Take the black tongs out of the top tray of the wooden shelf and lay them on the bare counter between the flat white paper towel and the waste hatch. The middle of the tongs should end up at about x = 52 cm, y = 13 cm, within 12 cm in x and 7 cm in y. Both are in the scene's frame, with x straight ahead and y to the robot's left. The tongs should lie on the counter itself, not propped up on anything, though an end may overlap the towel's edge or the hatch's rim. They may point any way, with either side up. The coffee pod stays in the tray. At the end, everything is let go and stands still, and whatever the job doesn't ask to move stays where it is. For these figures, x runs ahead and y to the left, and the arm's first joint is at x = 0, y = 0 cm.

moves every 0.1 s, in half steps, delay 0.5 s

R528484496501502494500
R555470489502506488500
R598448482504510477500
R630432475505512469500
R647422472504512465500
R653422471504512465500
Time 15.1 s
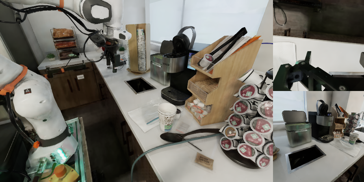C529 R460560418480597510450481585084e378479341

R658424475504512465494
R660428476505512467494
R662430476503510467494
R665432478503510467500
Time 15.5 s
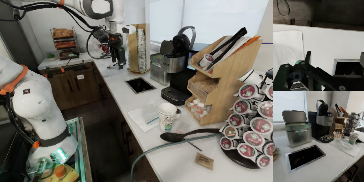C529 R475553415494599514453485587084e378478342

R666434477502510465500
R669436479502510465500
R668438477502510465500
R669438479503510467500
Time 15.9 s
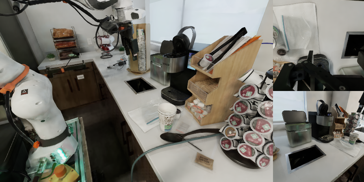C529 R496542411513598518458489590078e381477344

R671440479501510467495
R673440478501512467495
R675442480501512465494
R677444482502512465500
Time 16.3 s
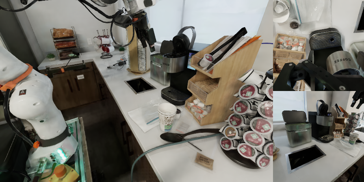C529 R518533408531593519463493593077e388476348

R677446482502512465500
R677448482503512467500
R680450483501514467500
R682450483503514467500
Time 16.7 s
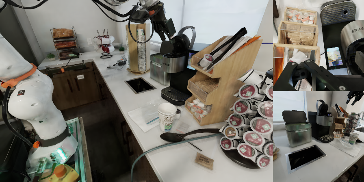C529 R541525404547586519469496595072e398475352

R682450485503514467500
R680452487503514467500
R659458491503514471495
R638464492502512475495
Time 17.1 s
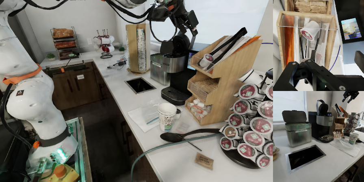C529 R564518402562576519474498597070e410476357

R609470495501508480500
R586472496501506484500
R558476497500506488500
R540478498501504492500
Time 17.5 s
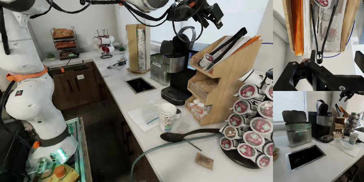C529 R586513399574565516480499598069e424480362

R526480498501504494500
R520482497
R517484495
R517486495
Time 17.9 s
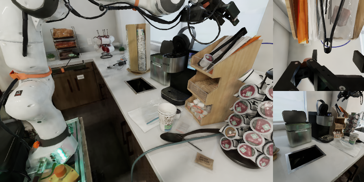C529 R598511399579560514483500598065e433484365

R515490495
R512496498
R508498499
hold
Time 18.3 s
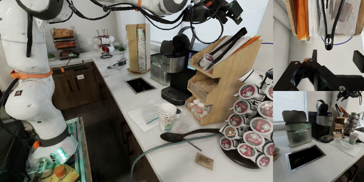C529 R599510399580559514483499599065e435485365

hold
hold
R496500501
R496500501
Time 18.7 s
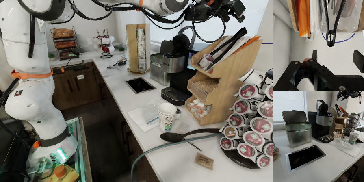C529 R601509398581557513484500599065e436485366

R496502501
R496502501
R496502501
R496502501
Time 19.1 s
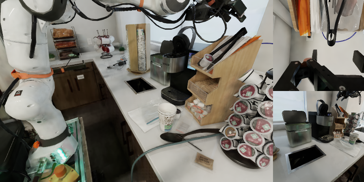C529 R602509398581557513484500599065e437486366

R496502501
R521518505500500500492
R540532510500500500492
R557542513500500500494
R555532511
R556526511502502498490
R552518510502502498490
R548514510502500498492
R544512509
R538510508
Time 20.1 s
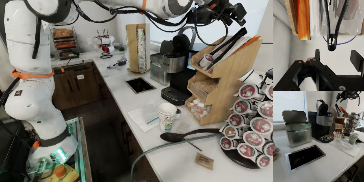C529 R605514399580558512485501599057e440488367

R534508509
R530506509504500499500
R528506510
R528508510
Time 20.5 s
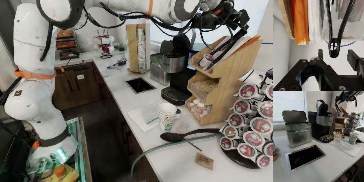C529 R611518400581558511485501599046e446492369

R524506508
R517504507
R513500506
R509498507
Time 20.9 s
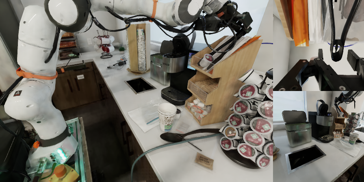C529 R614519400581557511486502599046e449495370

R507498507
R507498507
R505500505
R505502503
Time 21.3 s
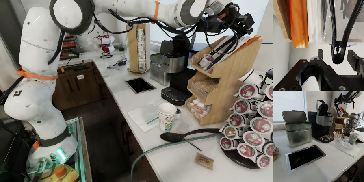C529 R616520400581557511486502599046e451496370

hold
hold
hold
hold
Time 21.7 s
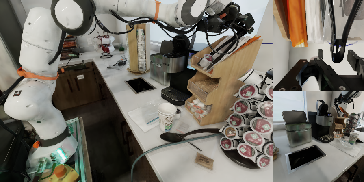C529 R617520401582556512486499599046e452497370

hold
hold
hold
R498500500500500500460
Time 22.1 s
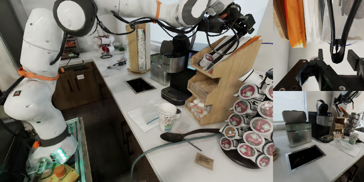C529 R617520401581557512486499599046e452498370

R498500500500500500460
R498500500500500500460
R498500500500500500466
R498500500500500500475
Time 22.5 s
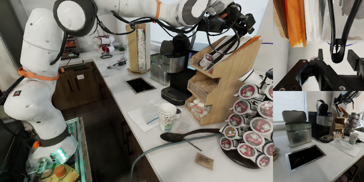C529 R617520401581557512486500599046e452498370

R498500498500500500481
R498500498500500500481
R498500498500500500481
hold
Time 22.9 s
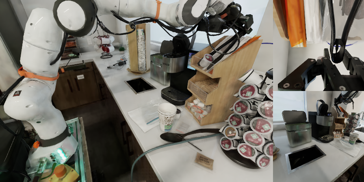C529 R617520401581557512485500599019e452498370

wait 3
R498488498
R498476500
R498434500
R498396500
R498368500
R500356500
R502396502
R511442504
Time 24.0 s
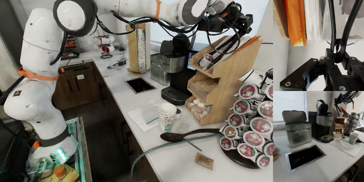C529 R617518401581557512486500599019e452498370

R519484505
R523506506
R521508505
R517502505
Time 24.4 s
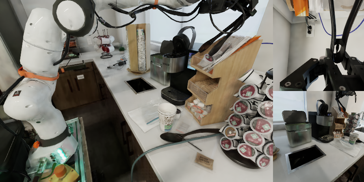C529 R615498401581558512485500599019e453498370

R513494504
R507490503
R502490502
R498492500
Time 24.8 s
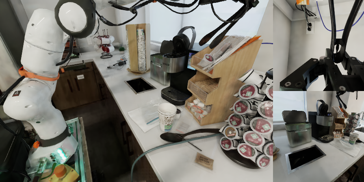C529 R616497401581558512485500599019e454499370

R498498500
R498500498
R498504498
R498504498
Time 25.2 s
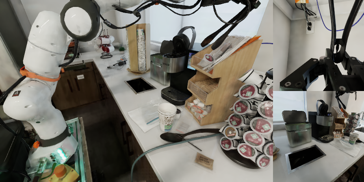C529 R617497401581557512485500599019e456501370

R498504500
R498504500
R498504500
hold
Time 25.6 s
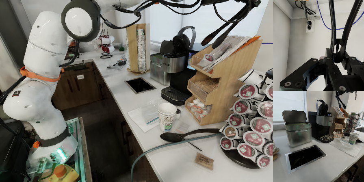C529 R617496401581557512485500599019e456501370

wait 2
R475500498499500506490
R451498496498500512490
R416496495497500519490
R384494496494498525490
R352500500493498532490
R330510501491496534490
R320526503491498534490
R316538503491498534490
R319552507491498534490
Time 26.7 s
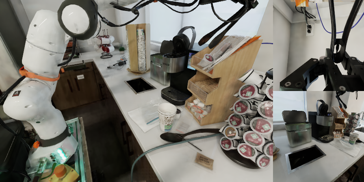C529 R612496402577562512485499599019e451497370

R323562508491498532490
R330570511491500532490
R336576514491500530490
R343582517490500528490
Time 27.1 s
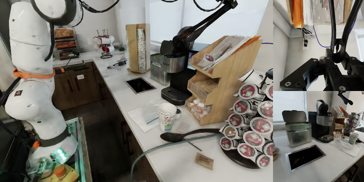C529 R591497404566574512482500598019e438487367

R351586518492500528490
R359592521492502526490
R365598520492502526490
R376604522492502524490
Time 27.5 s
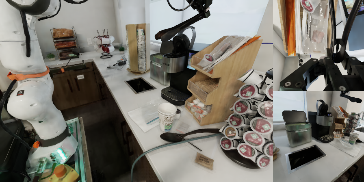C529 R568506409552585511479500598019e424480364

R382608523492500524490
R393612525492500524490
R399614526492502524490
R407618529495502517490
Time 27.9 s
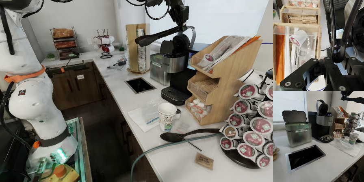C529 R548519415538592510478499597019e414477361

R414622532498502511490
R425624534
R433626537
R443630536501504496490
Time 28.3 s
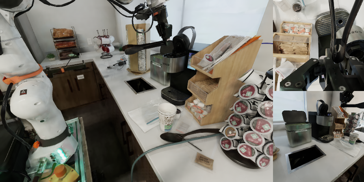C529 R533536421526596507476500597019e410476361

R451632534501504494490
R463634532501504494490
R475638534501504494490
R487644534501504494490
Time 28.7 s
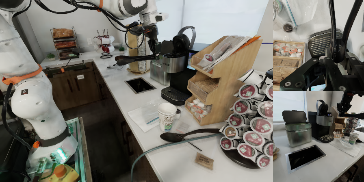C529 R522555428519598505475500597019e409476361

R496648537501502494490
R506648538501502494490
R512648537
R518634534
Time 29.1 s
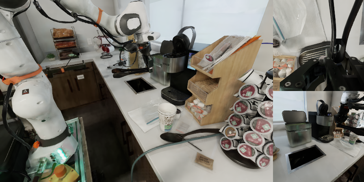C529 R514575434518598505476500597019e410476364

R523620531
R525598526
R528580522
R531560519
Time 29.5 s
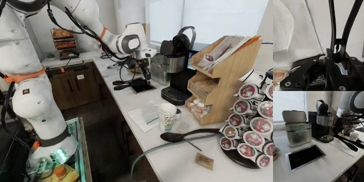C529 R512597438519598505476500597019e418479369

R533548517
R531536517
R529530516
R527524514
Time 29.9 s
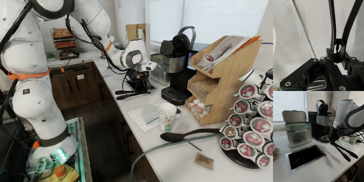C529 R513615441519598505476500597019e428484376

R524520512
R522514511
R520508509
R517502507
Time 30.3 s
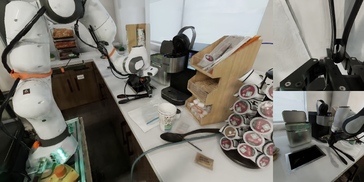C529 R515621442519598505477500597019e433487379

R517500507
R515498508
R513500506
R509502505
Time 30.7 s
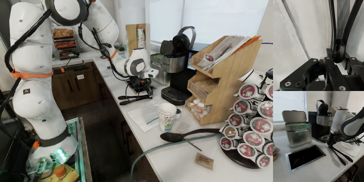C529 R516624443519598505477500597019e435488381

R504502501
hold
hold
hold
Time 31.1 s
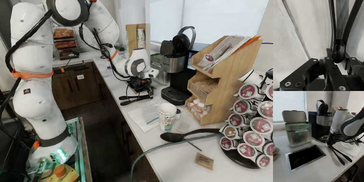C529 R517624444521598505477500597019e436489381

R500498500500500500533
R498498500500500500533
R498498498500500500533
R498498498500500500525
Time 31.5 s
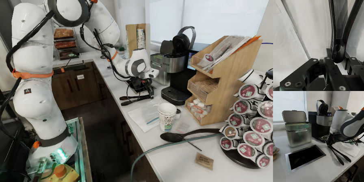C529 R518624444521598505477500597019e436489382

R498498498500500500516
R498498498500500500508
hold
hold
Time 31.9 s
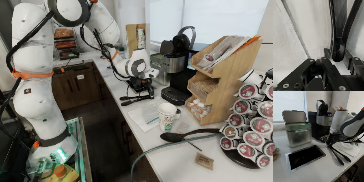C529 R518624444521598505477500597036e436489382

hold
hold
hold
hold
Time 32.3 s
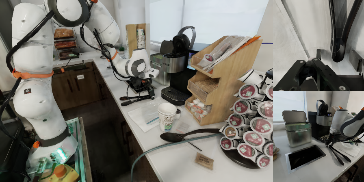C529 R518624444521598505477500597053e435489381

hold
R487452496
R479408493
R466366491
R453342483
R452380481497500505500
R458428480497498507500
R465476483497496509500
R474504488497496509500
R480512491497496509500
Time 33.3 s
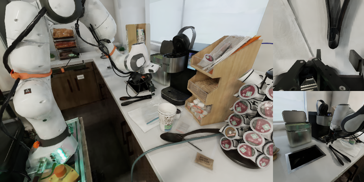C529 R518610445524597506478499598053e430485378

R483510495497496509500
R487504496499496506500
R494500499
hold
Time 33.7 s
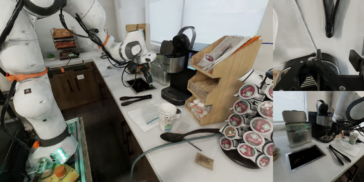C529 R515600444524597505479500598053e422480373

hold
R502496498
R502496498
R502496500
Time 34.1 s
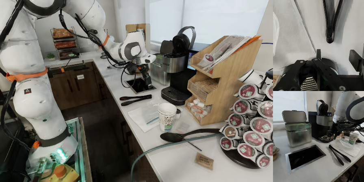C529 R513601443521598505477500597053e422480373

hold
hold
hold
hold
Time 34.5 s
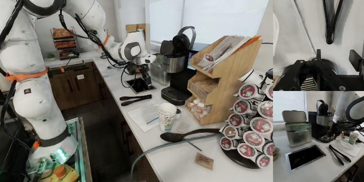C529 R513601443521598505477500597053e422480373

hold
hold
hold
hold
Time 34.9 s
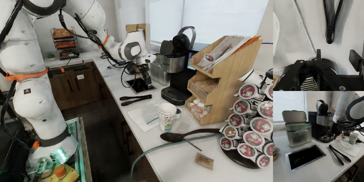C529 R513601443521598505477500597053e422480372

hold
hold
hold
hold
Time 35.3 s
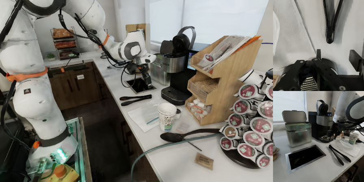C529 R513601443521598505477500597053e422480372

hold
hold
hold
hold
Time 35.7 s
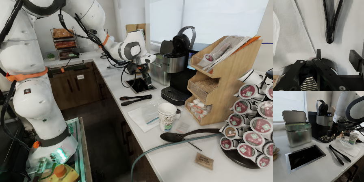C529 R513601443521598505477500597053e422480372

hold
hold
hold
hold
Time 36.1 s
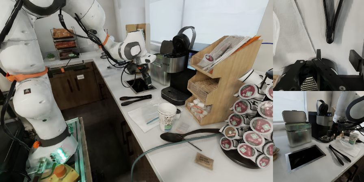C529 R513601443521598505477500597053e422480372

done
